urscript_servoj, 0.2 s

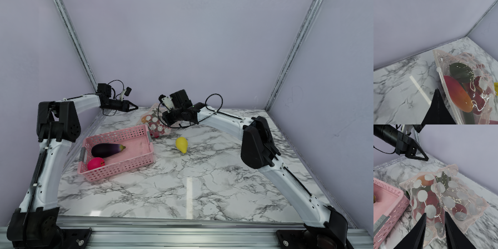R joints 45 153 143 -23 -1 0, 499 105 123, 58 60 -55, 72 -69 1, 30. L joints 3 151 130 -26 52 13, 630 303 91, 47 -76 -45, -66 -64 40, 0. Camera -90 2 574, 76 -1 -65, 0 -100 2
servoj([0.7925, 2.6768, 2.4889, -0.3959, -0.0105, -0.0086]) # right
rq_move(173) # right
servoj([0.0581, 2.6358, 2.2684, -0.4582, 0.9044, 0.2306]) # left
rq_move(255) # left

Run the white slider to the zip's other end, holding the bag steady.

servoj([0.8002, 2.6791, 2.4892, -0.3983, -0.0035, 0.0028]) # right
servoj([0.0357, 2.6582, 2.3011, -0.4021, 0.9081, 0.1922]) # left
